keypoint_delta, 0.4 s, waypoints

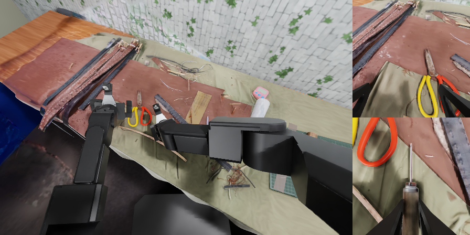R -64 643 311, -17 89 42, 92 -1 39, 23. L -251 530 378, -11 56 82, 99 13 4, 99. Base. Camera 665, 0 86 50, 100 0 0

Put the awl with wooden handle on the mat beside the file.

R498494494524502504482502486 B500500500
